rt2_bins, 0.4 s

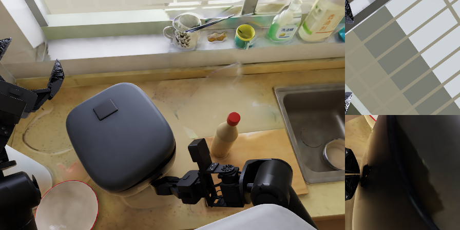R 322 76 72, 22 78 -59, 63 -58 -52, 0. L 578 310 405, 97 -22 9, -12 -78 -61, 92. Camera 149 34 821, 48 -4 -88, -8 -100 0

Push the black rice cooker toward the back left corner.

0 137 134 131 129 129 125 255 128 128 128 128 128 128 0
